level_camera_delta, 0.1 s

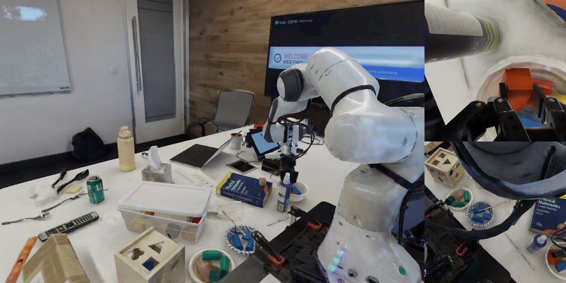R 393 608 1009, -1 90 -43, -22 42 88, 31. Camera 667, 1 35 94, 100 -4 0

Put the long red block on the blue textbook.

R494489495500500502469
